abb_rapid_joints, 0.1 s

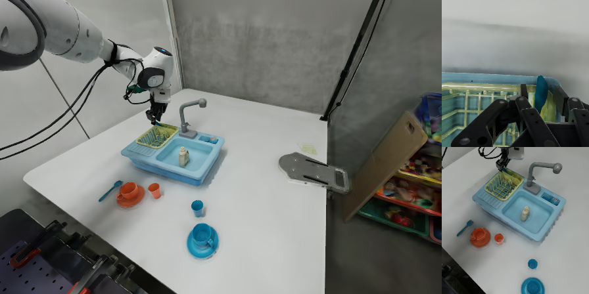R joints 15 65 -6 -60 33 122 80, 743 230 131, -5 37 -93, 100 9 -2, 39. Camera 212 -390 564, 70 34 -63, 43 -90 0
MoveAbsJ [15.3,65.5,-6.4,-60.2,32.9,122.1,80.3], vmax, fine, tool0;
g_MoveTo 38.8;

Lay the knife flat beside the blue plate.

MoveAbsJ [14.8,67.0,-5.6,-58.6,33.2,122.4,78.8], vmax, fine, tool0;
g_MoveTo 38.1;
